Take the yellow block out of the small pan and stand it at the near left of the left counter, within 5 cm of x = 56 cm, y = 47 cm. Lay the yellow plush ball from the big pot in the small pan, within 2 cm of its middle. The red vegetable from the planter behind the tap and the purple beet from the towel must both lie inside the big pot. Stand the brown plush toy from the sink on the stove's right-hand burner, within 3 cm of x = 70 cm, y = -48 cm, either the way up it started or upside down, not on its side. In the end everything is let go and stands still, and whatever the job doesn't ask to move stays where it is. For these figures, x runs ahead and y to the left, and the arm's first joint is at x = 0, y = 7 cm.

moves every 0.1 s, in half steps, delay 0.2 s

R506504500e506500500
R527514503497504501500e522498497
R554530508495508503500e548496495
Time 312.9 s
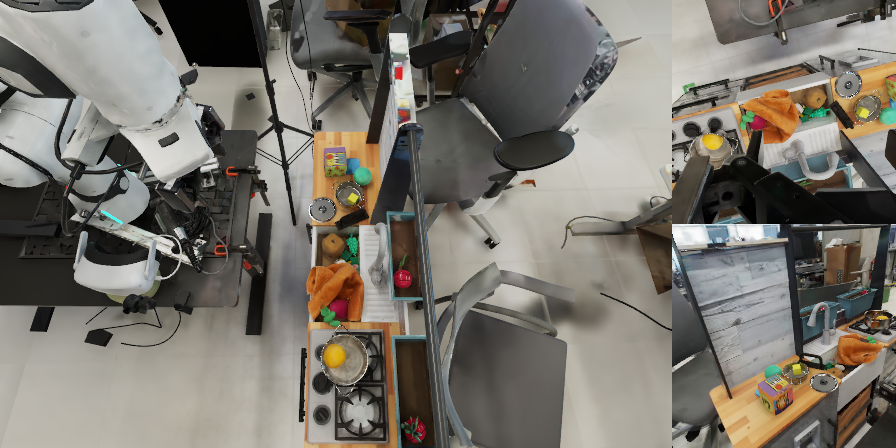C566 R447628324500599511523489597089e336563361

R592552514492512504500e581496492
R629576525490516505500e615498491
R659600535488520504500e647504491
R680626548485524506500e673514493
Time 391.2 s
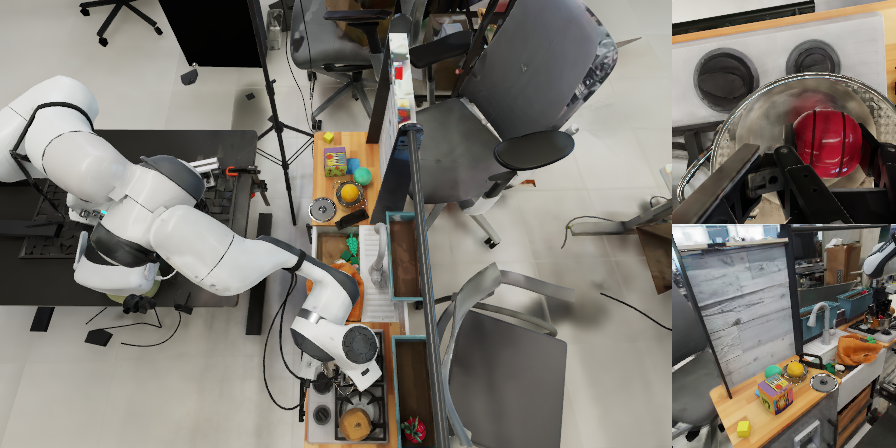C566 R499761263489599501515501599046e413645319

R486500485494504506511
R484500484494504506505
R487502487494504504500
R491502490495504503500
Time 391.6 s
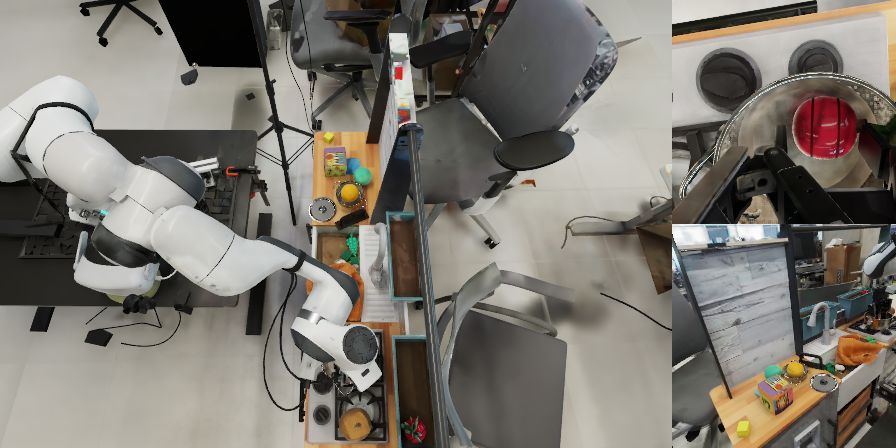C566 R499761262488599500515502599057e413646319

R495502496
hold
hold
hold
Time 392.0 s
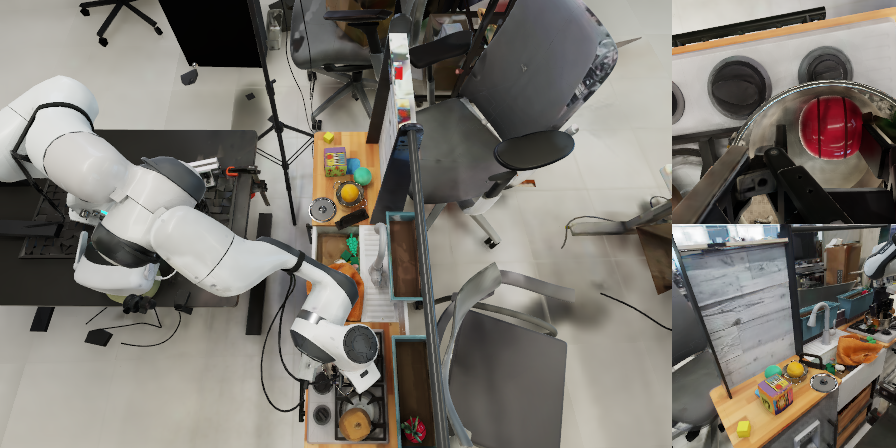C566 R498761260487599498517505598057e413646319

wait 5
R494494504
R491486508
R493472508
R496456507
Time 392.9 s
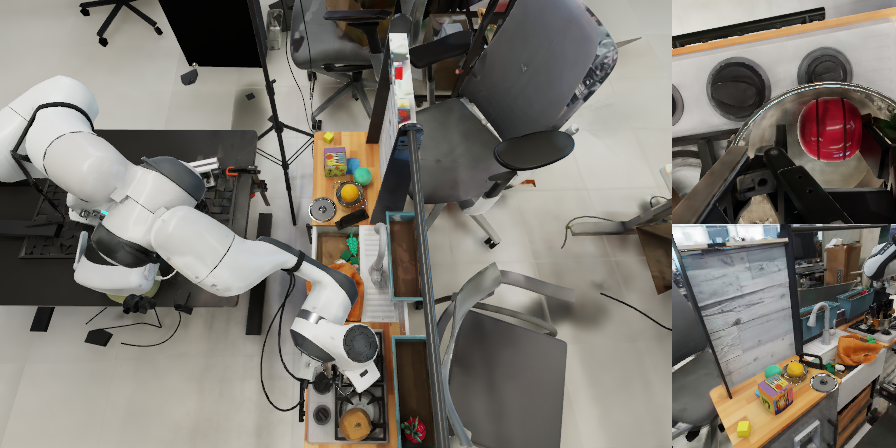C566 R498762261487599497517505598057e413645319

R497440508500502500500
R501430509500506500500
R503426522499516497507
R503426535499522496507
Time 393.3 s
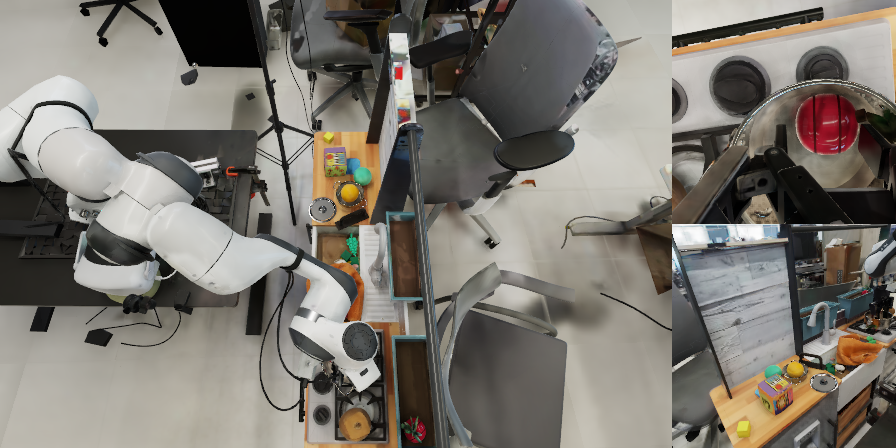C566 R498758261488599497517505598057e413641319

R502436558500530494505
R500446574501534492500
R496460587501538490500
R489468594501540490500
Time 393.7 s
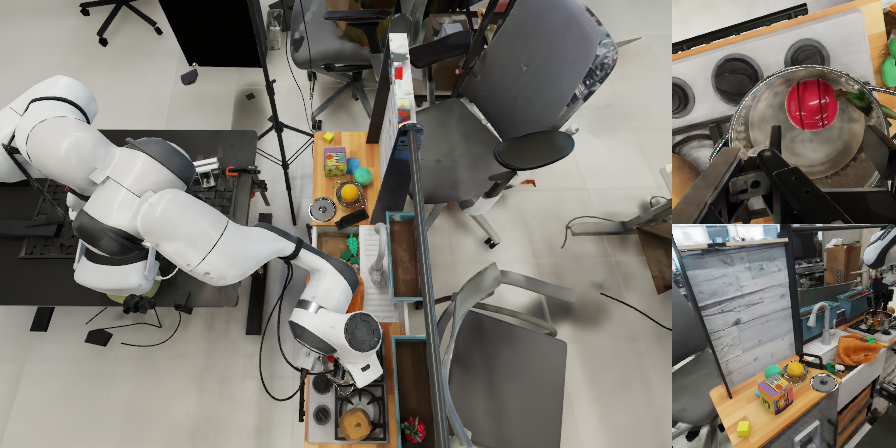C566 R501749264490599496528507596064e413632320

R486480592503540491500
R482488591503540491500
R483502587504540489500
R484510583504538489500
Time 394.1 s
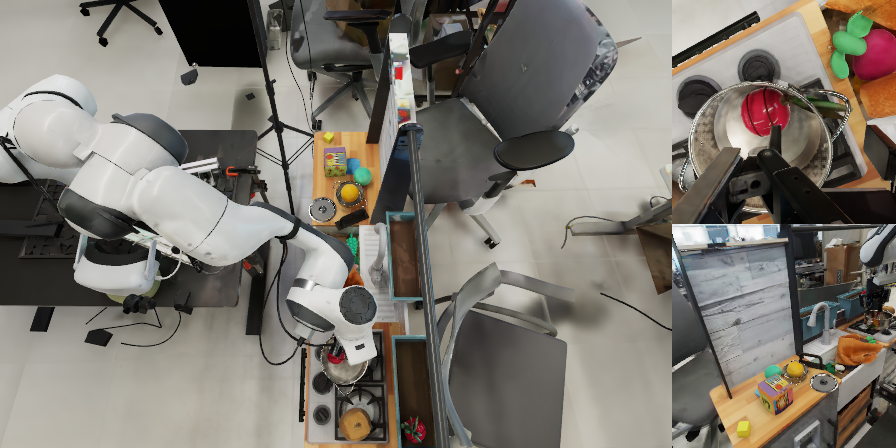C566 R502747276494600497546506589064e413622324

R486506561504528493500
R488504553504524493500
R495502547504520493500
R498500544504518493500
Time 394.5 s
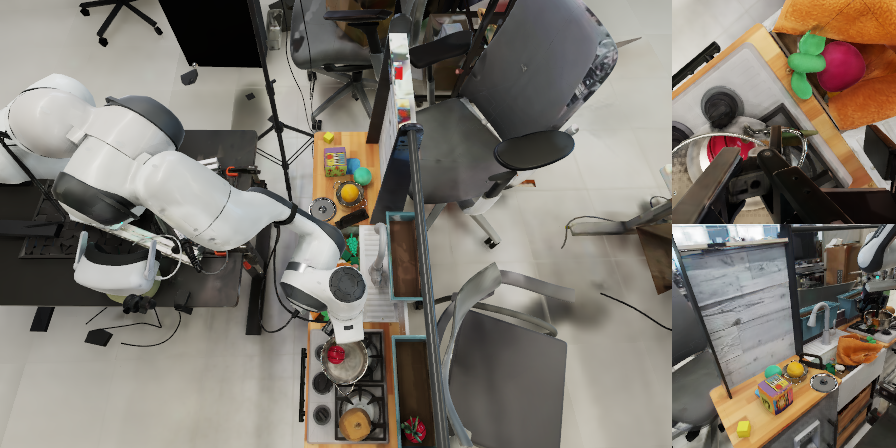C566 R501751287498600498560503580064e414617328

R498498537504514495500
R499496534503510497500
R499494529503506497500
R501494528
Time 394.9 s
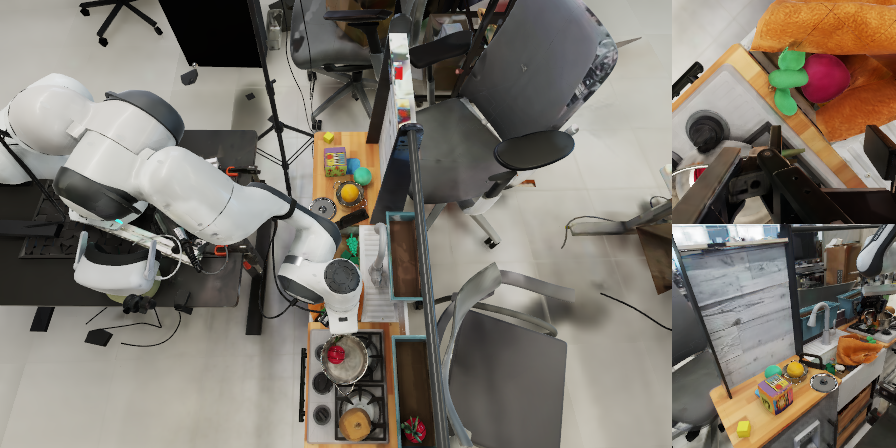C566 R501753292500600499566501575064e414616329

R502494526
R502494526
R502494526
R501492522
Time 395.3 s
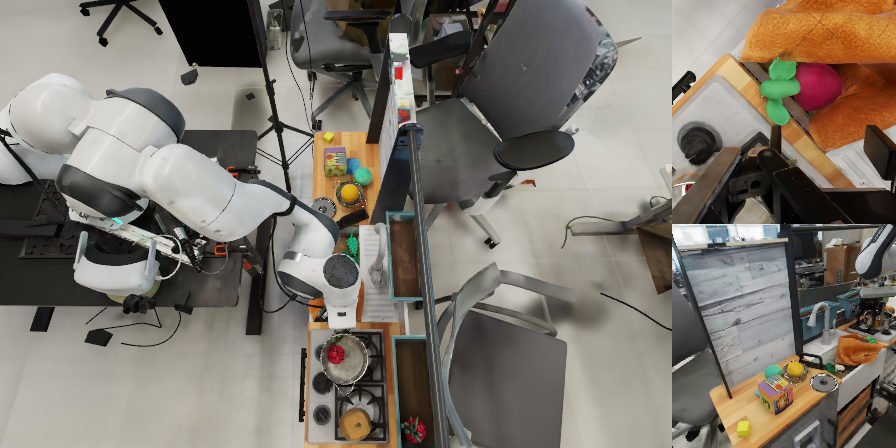C566 R500754295500600499567501574064e415616330

R501490515
R502488511
R502486507
R502486507
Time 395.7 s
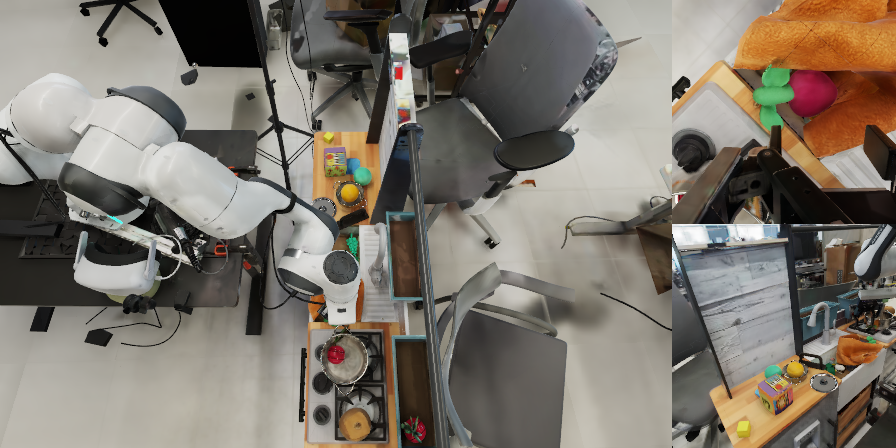C566 R500755297500600499567501574064e415616331

R502488507
R500492506
R499496504
hold
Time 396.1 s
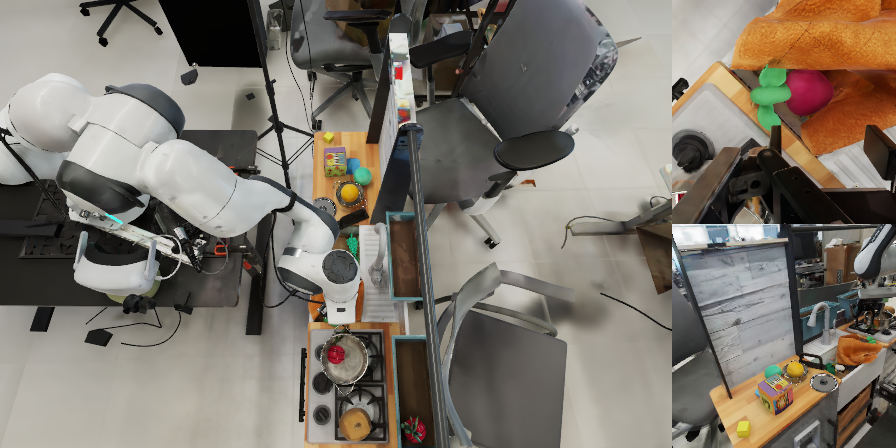C566 R501754298501600500568499573064e415615332

hold
hold
hold
hold
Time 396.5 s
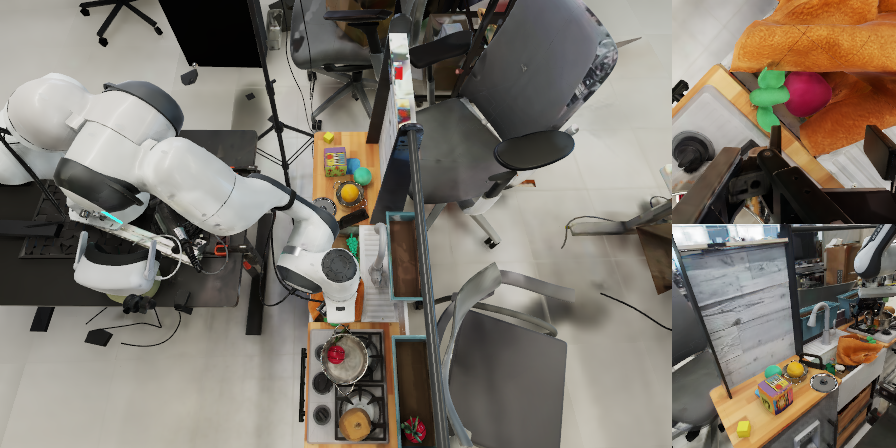C566 R500753298501600500568499573064e415614332

hold
hold
hold
hold
hold
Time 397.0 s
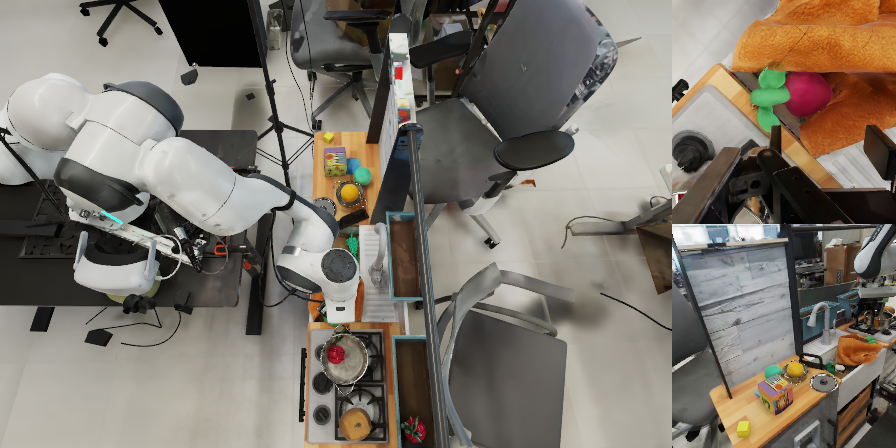C566 R500754298501600500568499573064e415615332

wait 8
R503520499
R503540499
R504564501
R506582500499498497500
R511590499
R516592497497496497500
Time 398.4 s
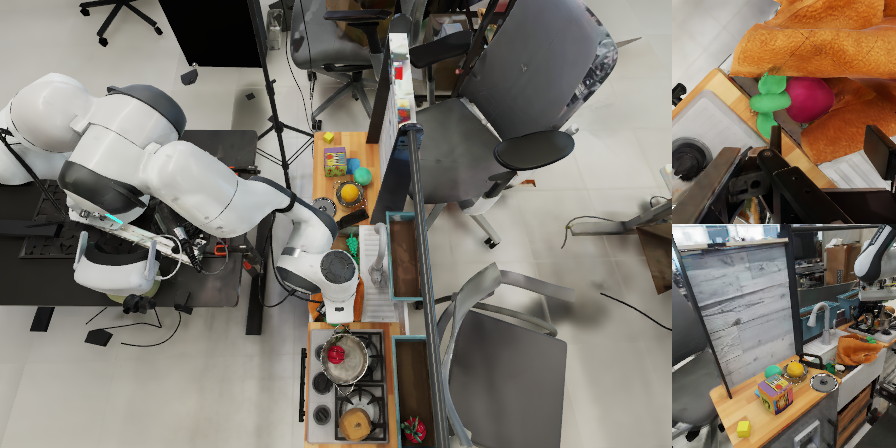C566 R500758299501600500568499574064e415617332

R518582496
R520572492
R520560492
R517554493
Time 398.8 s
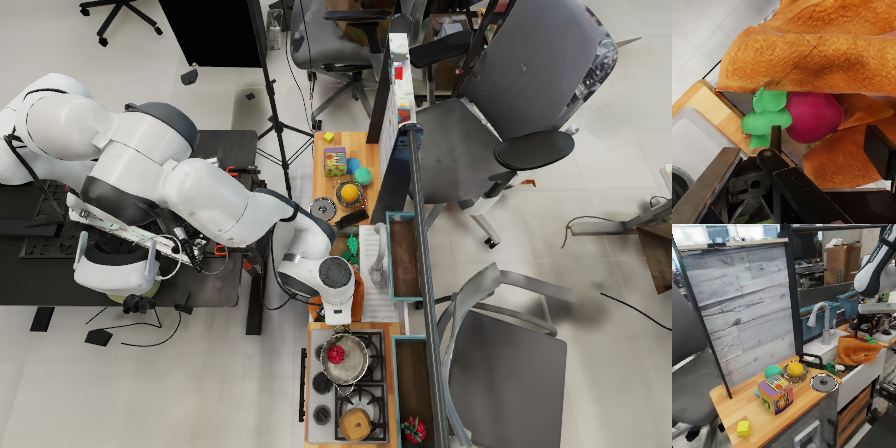C566 R499769299502600501567498574064e418625331

R516550495
R515550494
R514548496
R512548496
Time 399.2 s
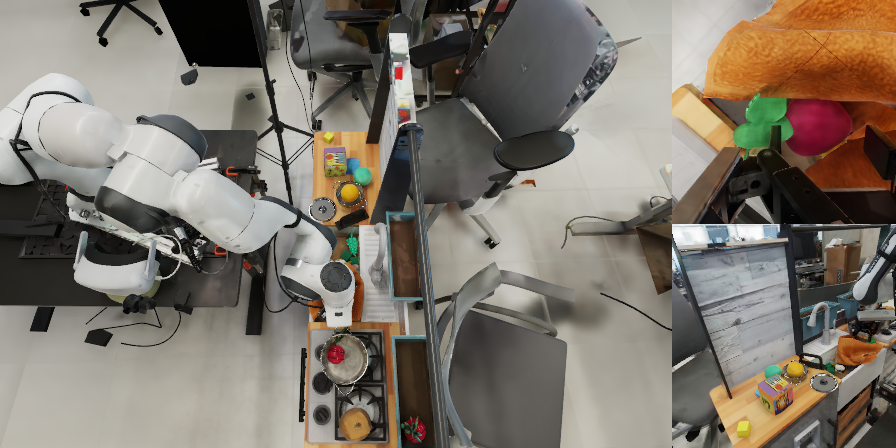C566 R500776299502600501567498574064e419632330

R512540496
R512534496
R512524496
R512516496
